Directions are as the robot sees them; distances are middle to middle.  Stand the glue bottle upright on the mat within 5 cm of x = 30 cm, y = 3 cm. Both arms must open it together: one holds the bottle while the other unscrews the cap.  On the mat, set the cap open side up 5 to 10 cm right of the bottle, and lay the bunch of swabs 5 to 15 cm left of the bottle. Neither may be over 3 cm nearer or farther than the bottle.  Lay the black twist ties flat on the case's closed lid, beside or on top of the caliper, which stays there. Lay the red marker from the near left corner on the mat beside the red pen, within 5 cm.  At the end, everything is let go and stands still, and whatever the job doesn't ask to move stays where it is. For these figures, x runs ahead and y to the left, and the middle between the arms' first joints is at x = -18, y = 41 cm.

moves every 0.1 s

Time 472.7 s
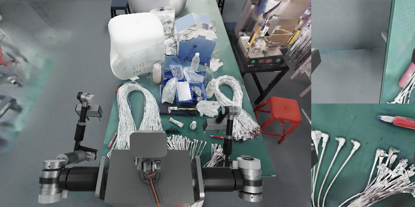C557 R594801383498600498600502504082e606786320 L387794405498600501600502496082e378778339

R497502502505498502482 L506500500501505500462
R493505504510495504482 L512501498502511500462
R493506503509494504494 L512500498502512501487
R493507502509494504500 L512501497501512501500
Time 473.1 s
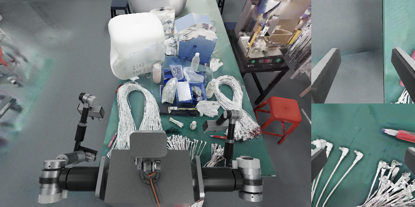C557 R592802385493599511599506510065e606788313 L391793406498600505598502483044e378778339

R492507503510494504500 L513501498501512500500
R492506502510495504500 L512500498502511500500
R493506502510495504500 L512500497502512501500
R492507502510494504500 L513501497502513501500e505503497
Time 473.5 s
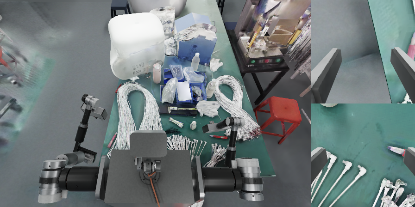C557 R590804388487596526598509518065e606791302 L397793406499600508594503465044e377778338

R492506502509495504500 L512501498501511501500e506503497
R492506501509495504500e507502469 L514501498501511500500
R492506502510494504500e509501466 L513501498502512500500
R493507500509494503500 L512501497502512501500
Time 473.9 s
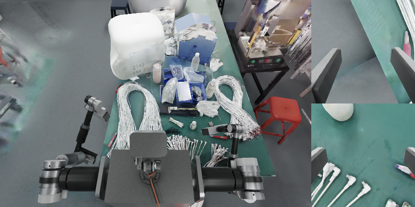C557 R587806390479590539596511527065e608792290 L402792406501599512587505450044e378779338

R493507500509495504500 L512501497501512501500
R492506502510495505500 L513501498502512501500
R492506501510495504500 L512501498502511500500
R492507500510495504500 L512501497501512500500e504502498
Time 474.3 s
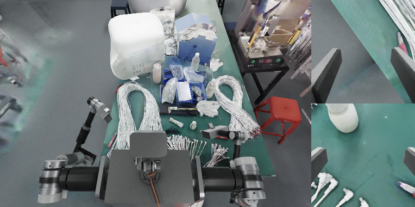C557 R585807393471581552593510536065e608791278 L408792406503599514576507436044e377779338

R491507501510494504500 L513501498502512501500e505502498
R491506501509495504500 L514501498502511501500
R492506501509495504500 L513501497501512501500
R492506502510494504500e503495476 L512501497501513500500
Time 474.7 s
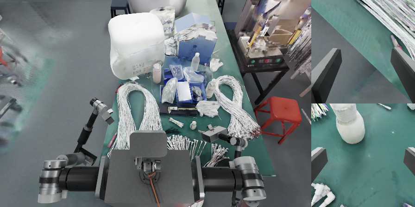C557 R583809395463570561589509545065e607790267 L414792405505598517564510424043e378779338

R492506501509495504500 L512501497502511500500
R492506500508496504500 L511501498502510501500
R493505501508496504500 L511501498501511501500
R493505500507496504500 L510501498501510500500e504502499
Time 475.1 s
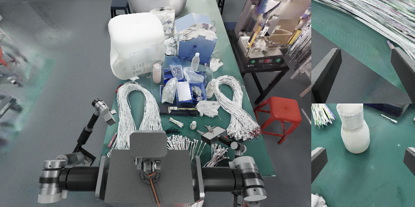C557 R581810396455559567585507552065e607789261 L419791406508598519551512415043e377779338

R494504500506496503500 L508501498501508500500e505503498
R494504500506497503500 L507501497501507500500
R494503501506497503500 L507501497501507501500
R494503500505497503500 L507501497501506501500
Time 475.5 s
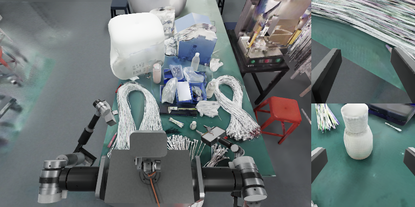C557 R579812398450551570582504556065e606788258 L422791405509598520542514410043e378779338

R495502500504498502500 L506501498500505500500
R495503500504498502500 L505502498500505500500
R495502500504498502500 L504502498501505501500
R496502499503499501500 L503502497500504501500
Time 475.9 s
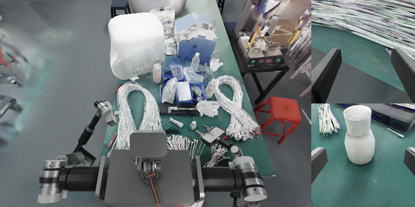C557 R578812398447546571581503559065e605788257 L425791405511597520535515408043e378779339

R496501499502499501500 L503501498500503500500e506503498
R496501499502498502500 L503501498500503500500e506503497
R496501499503498502500 L503502497500504500500
R497501499503499501500 L502502498500503501500
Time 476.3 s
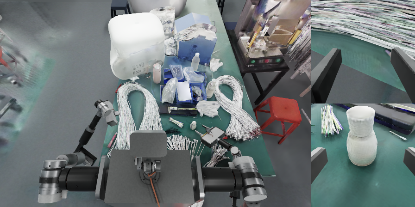C557 R577813399444542572579502561065e604788257 L426791406512597521531516406043e379779339

R497501499502499501500 L502502498500502501500
R497501500502499501500 L503501498500503500500
R497501500 L502502497
R496501499502499502500 L502502498500502500500
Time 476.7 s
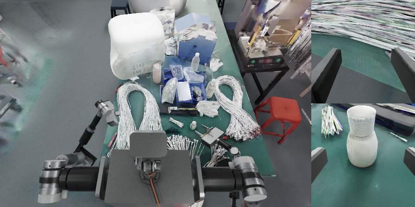C557 R577813399443540572579501562065e604788257 L427791405512597521529517406043e379779339

R496500499502499502500 L502502498500503501500
R497501499501499501500 L501501497500503501500e506503497
R497500499502499501500 L501501498e507504496
R497500499 L503502498500502500500
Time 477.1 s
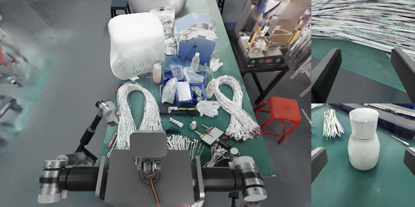C557 R576814399442537572578500563065e603788257 L429790406513597521525518405043e380779339

R497501499502499501500 L502502497500503500500
R497501500 L502502497
R498501500502499501500 L502502498500502500500
L501502498
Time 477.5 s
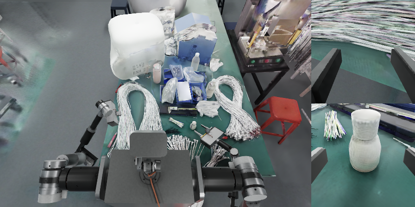C557 R576814399440535572577499564065e602788258 L429790406514597522523518404043e380779339

L499502497
L499502497
L499502498
hold
